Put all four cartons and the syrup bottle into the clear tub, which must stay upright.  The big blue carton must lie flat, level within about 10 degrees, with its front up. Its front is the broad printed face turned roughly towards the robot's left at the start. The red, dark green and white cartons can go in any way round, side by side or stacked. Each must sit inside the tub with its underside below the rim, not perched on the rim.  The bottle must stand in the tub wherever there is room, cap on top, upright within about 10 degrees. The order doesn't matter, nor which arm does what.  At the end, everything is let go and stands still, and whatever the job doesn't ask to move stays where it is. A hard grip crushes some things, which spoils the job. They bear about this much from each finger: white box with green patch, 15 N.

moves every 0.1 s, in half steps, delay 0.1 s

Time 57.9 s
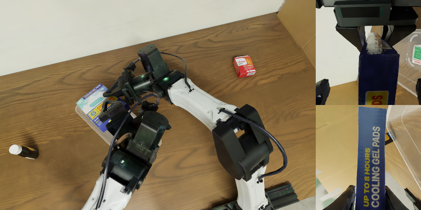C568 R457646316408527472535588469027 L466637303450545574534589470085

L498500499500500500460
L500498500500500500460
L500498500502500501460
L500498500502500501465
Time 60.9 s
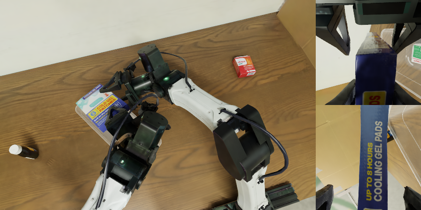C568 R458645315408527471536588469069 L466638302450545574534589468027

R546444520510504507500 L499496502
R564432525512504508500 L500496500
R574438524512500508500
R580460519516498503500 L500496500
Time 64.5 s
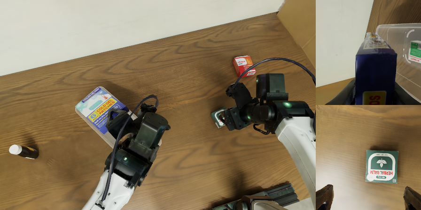C568 R560663310478592532589505546069 L464643302447545572533589469027

R525530485498502491500
R525528486498502491500
R525528486496502493500
R520524487496502493500
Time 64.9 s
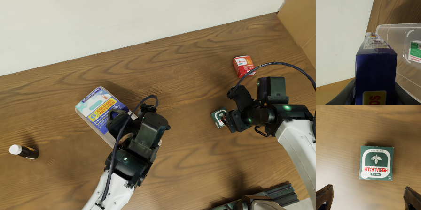C568 R562665309481592533588501547069 L464643302447545572533589468027

R516522488495502494500
R512520487495504496500
R510520488494504498500
R510520488494504498500
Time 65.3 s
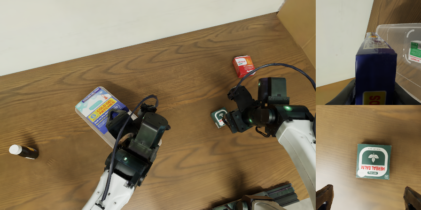C568 R563665309482593533588500548069 L464643302447545572533589468027

R510520488494504498500
R509516490
R506510495
R503506497
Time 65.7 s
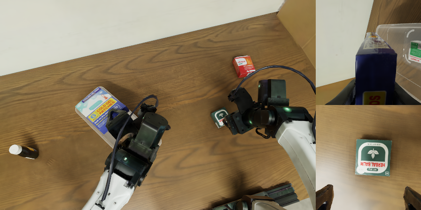C568 R564667308483593532588501547069 L464643302447545572533589468027

R501504498
hold
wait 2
R497510503500500500519 L510508503502502499490
R493520508500500500519 L515518505505502497490
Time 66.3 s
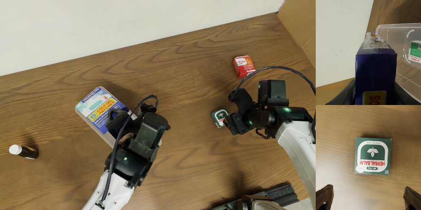C568 R564668308483593532589500546074 L464643302447545572533589469027

R491530510498500499509 L515530505
R489540509 L507546498
R488544511 L504554493
R486544511 L505554491
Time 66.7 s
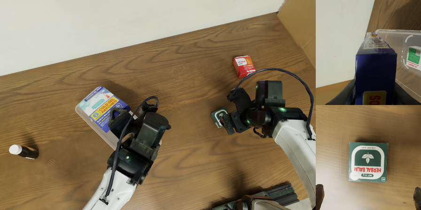C568 R565673311484593533589499546088 L465647304448544573534589471027

R485546510 L505552491
R485546510 L505558491
R483546509 L505568489495504503490
R481546507 L506576487491506502490
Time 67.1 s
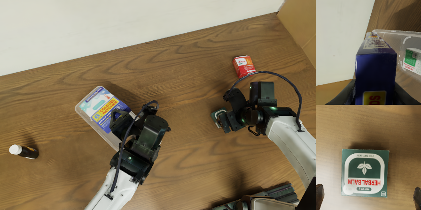C568 R564679314484593533589499546088 L465650305446540574535591476027

R483532501 L506572485485508502490
R485530500 L507576483480508503490
R486526504 L507582483480510503490
R484528504 L508586481479510502490
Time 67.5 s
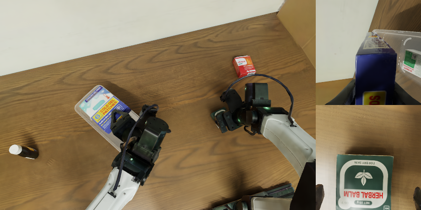C568 R563684316484593533589499545088 L465651305444536575535592482027

R485526500 L506590481476510503490
R487522500 L506592479474512503490
R489520501 L504596478472512502490
R490520499496500501500 L502600478468512503490
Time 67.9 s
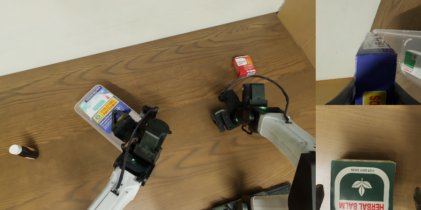C568 R563687316484593533589499545088 L465652305443534575535592484027

R490520499 L500604477468512503490
R490518499 L502602478468512501490
R490512497 L502600478466514501490
R489510495 L503598476466514501490
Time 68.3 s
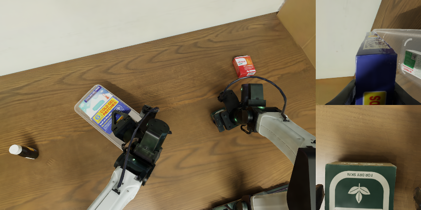C568 R563688317484593533589499545088 L465653306442533575535593486027

R488508497 L503598476466514501490
R488508497 L503598476466514501490
R490506497 L503598476466514501490
R492504498 L504594478466516501490
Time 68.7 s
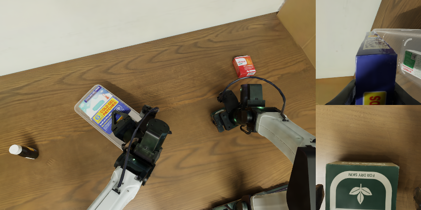C568 R562689316484594532589500545088 L464653306442533575535593486027

R496502501 L506592481466516501490
L506592481466516501490
L506592481466516501490
L506592481466516501490
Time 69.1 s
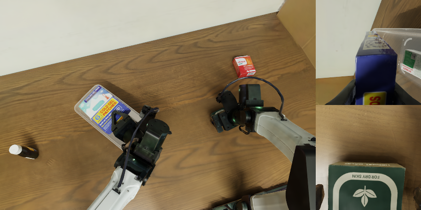C568 R562690316484594531589500545088 L464653305442533574535593486027

L506592481466516501490
L506592481466516501490
L506592481466516501490
L506592481466516501490
L506590481466516501490
L506590481466516501490
R500500500 L500500500500500500490
hold
L499506498
L501510498
L504502501497502497490
L505494506499500496490
L507492506500500494490
L508484509503498490490
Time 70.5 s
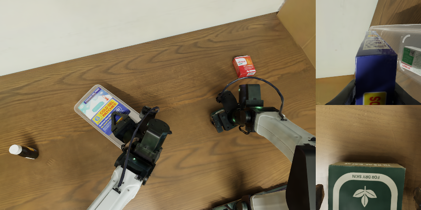C568 R562690316484594531589500545088 L464656304441536572533592480027

L509462513510496486490
L509450517515494486490
L508450517515492484490
L506452514515492486490
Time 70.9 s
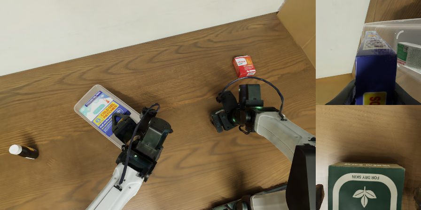C568 R562690316484594531589500545088 L464656304441540570535591477027

L506452514517492484490
L506452514517492484490
L505452512515492486490
L505450512515492486490
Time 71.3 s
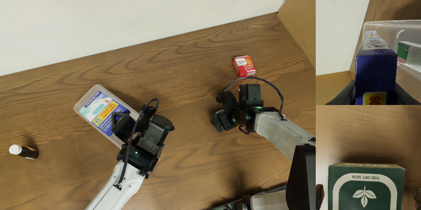C568 R562690316484594531589500545088 L464654304440542568538590478027

L505452512517492486490
L503452511517492486490
L502460509514492489490
L500468506513492491490
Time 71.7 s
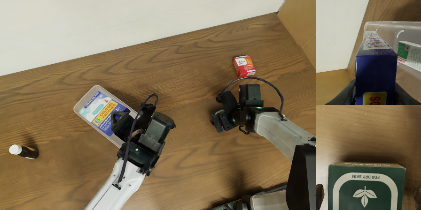C568 R562690316484594531589500545088 L464652303439544566541589478027

L500470506512494493490
L502470509514496494490
L501466511514496494490
L501466511514496494490
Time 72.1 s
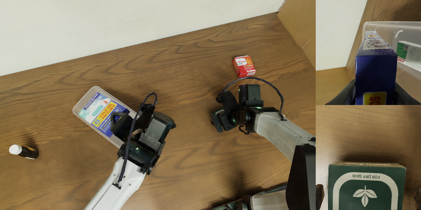C568 R562690316484594531589500545088 L464652303439545565542588479027

L501466511514496494490
L503466511514498496490
L502468509512498495490
L500472506509498497490
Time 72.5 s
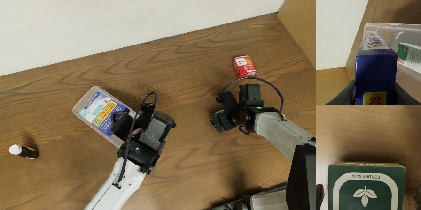C568 R562690316484594531589500545088 L465652304439545566543588480027

L499476504509498498490
L498482501506498500490
L496484499
L496486499
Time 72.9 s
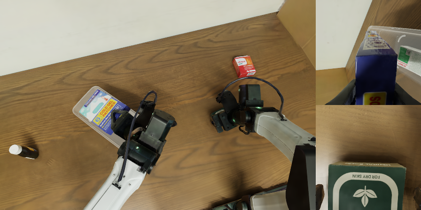C568 R562690316484594531589500545088 L465650304439543567544588483027

L498488499
L498492499
hold
hold
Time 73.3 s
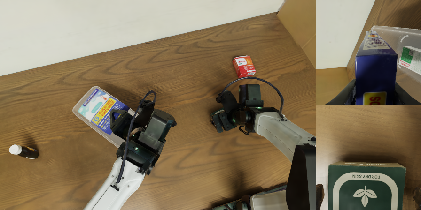C568 R562690316484594531589500545088 L464648304439542567544588484027

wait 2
L497510495498500501490
L492520491495500503490
L490522491493500502490
L485528487491500503490
L487530486490502505490
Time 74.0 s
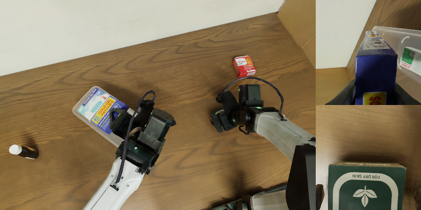C568 R562690316484594531589500545088 L464648305439542567545588486027

L491532487488502505490
L495532488488504507490
L495532488488506507490
L495536488485506508490
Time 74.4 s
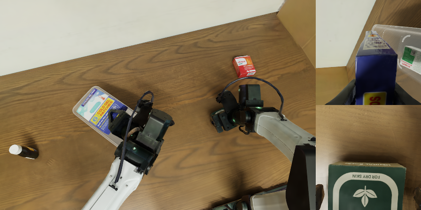C568 R562690316484594531589500545088 L463649305439542567545588486027

L495540488483506508490
L497542489483506508490
L499546489481506507490
L504544493483508508490
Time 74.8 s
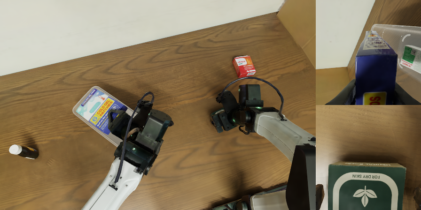C568 R562690316484594531589500545088 L463650305438542567543589484027

L510542495484508506490
L510542495484508506490
L510542495484508506490
L510542495484508504490
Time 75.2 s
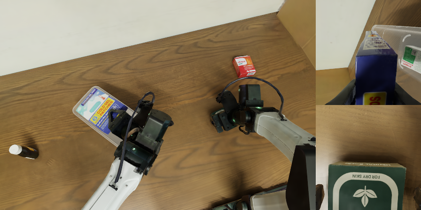C568 R562690316484594531589500545088 L463649305439541567542589483027

L510542495484508504490
L510542495484506504490
L508542494486506504490
L508542494486506504490
L508540494486506504490
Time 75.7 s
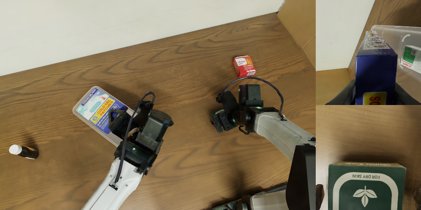C568 R562690316484594531589500545088 L463650305439542567542589482027

L506536493489504503490
L504522495493502502490
L501510496
hold
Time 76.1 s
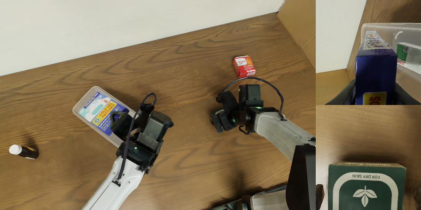C568 R562690316484594531589500545088 L463654304439545566540589477027

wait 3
L502508501
L502516501498502501490
L501524502497502503490
L503526505
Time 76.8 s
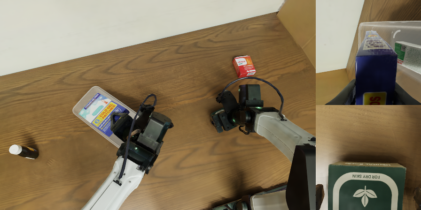C568 R562690316484594531589500545088 L463656304439545566540589476027

L503528505495500503490
L503528505
L502526507497500503490
L504520507
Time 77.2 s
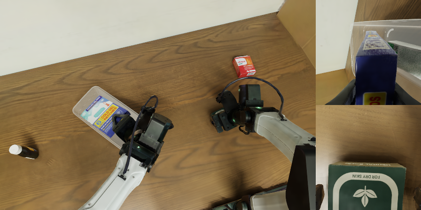C568 R562690316484594531589500545088 L463662305439546564538589473027

L503514505
L501512504
L501512504499500502490
L501512504
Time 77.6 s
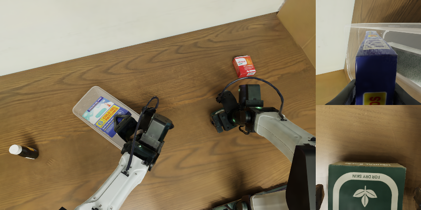C568 R562690316484594531589500545088 L464665305439546564537589472027

L501512504
L501510504499500502490
L499506502
L499502502
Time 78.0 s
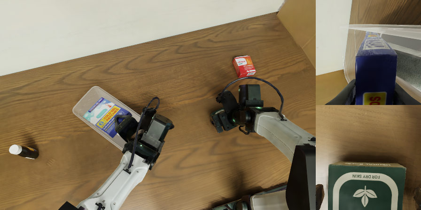C568 R562690316484594531589500545088 L464667305438546563536588471027

hold
hold
R500500500500500500460 L499500502502500501540
R500500500500500500460 L499500502502500501540
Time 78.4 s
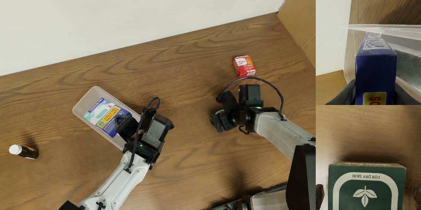C568 R562690316484594531589500545067 L464667306438546564536589471035

R500500500500500500460 L499500502500500500540
R500500500500500500460 L498500499500500500531
R500500500500500500460 L498500499500500500524
R500500500500500500460 L498500499500500500510
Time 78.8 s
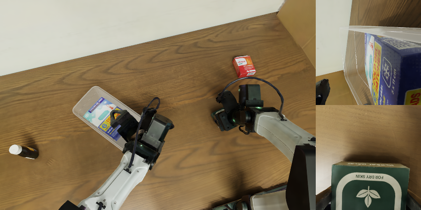C568 R562690316484594531589500545061 L464667306438546564536589471094

hold
hold
hold
R496474505502500499490 L504496501499500496500
R493450508506500500490 L506494502500500492500
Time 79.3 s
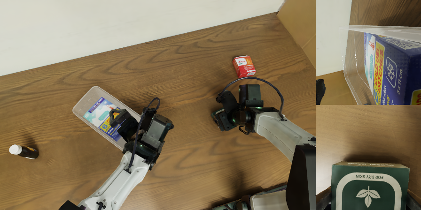C568 R562690316484594530589501545061 L464667306438546564536589471094

R490426518513498500490 L510492503500500487500
R488410534519498499490 L515488506501500484500
R468410530516496501490 L521486506499500477500
R448416522512494501490 L527482508500500471500
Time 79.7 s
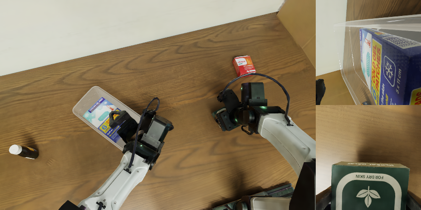C568 R560682315483593532588500547061 L464669304439549562536587467094

R458438517508496500490 L524480511504498474500
R458444517508498500490 L526480510503498470500
R455446512506498500490 L529478509501498467500
R443440510508496500490 L534460506503500468500
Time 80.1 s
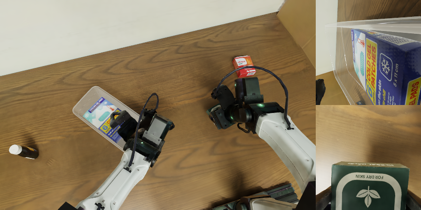C568 R552674314481593532586500551061 L466670303442556559542582462094

R442434514510496501490 L541438504506502466500
R442432514508496500490 L536416504510502472500
R442434512508496500490 L536398504514500475500
R442442512506496500490 L520392502515496477500
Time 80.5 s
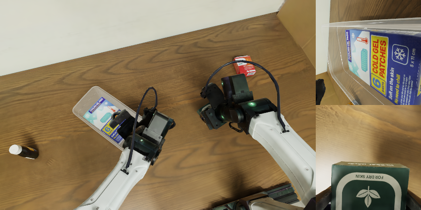C568 R541667313479593531582500557061 L468664301447563556549577459094

R443450510504496499490 L504390499515490477500
R459462513 L501410502514492479500
R459470513502500499490 L479430494520480475500
R453476509497498497490 L452448480519470470500
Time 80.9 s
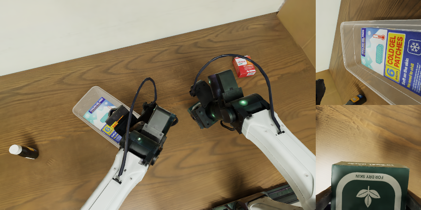C568 R533662311477593530580500560061 L468653300448564557553576464094

R439468509499496498490 L431450473522460467500
R433464509501496498490 L421452470525456464500
R433462509502496499490 L424458469523456463500
R432464511502496499490 L424464467523456463500
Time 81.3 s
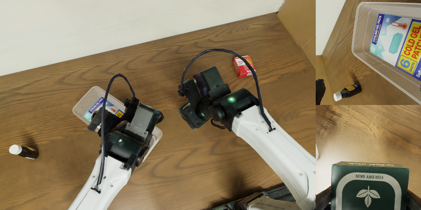C568 R523657310476593527576501565061 L456647297444565552568572483094

R431468509502496499490 L427466466523456463500
R429472506502496499490 L427468464523456463500
R427476506502496499490 L429470464523456463500
R427480506502496499490 L429474464523456463500
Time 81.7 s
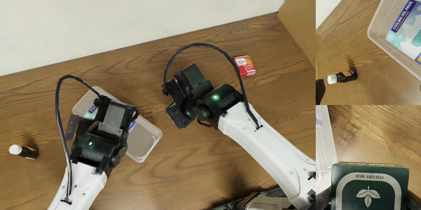C568 R511653309474593525573501569061 L443642292442568545578562507094

R427484506502496499490 L429480464523456463500
R426488505502496499490 L429484464523456463500
R426492505502496499490 L432488463523458465500
R424494505503496497490 L434490464523458465500
